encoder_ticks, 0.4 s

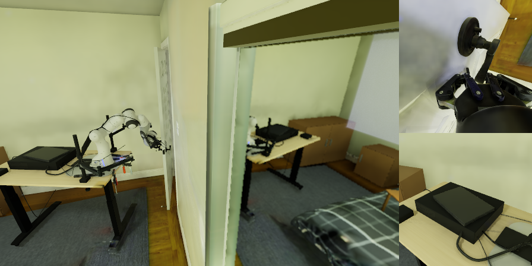R joints -3 54 43 -114 -137 157 43, -461 -457 -32, -46 -43 -78, 82 14 -56, 36. Camera -1005 1660 999, 3 -93 -37, -100 -3 0
2014,2659,2532,752,486,3831,2540,36

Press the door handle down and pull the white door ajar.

1999,2645,2549,727,455,3794,2583,36
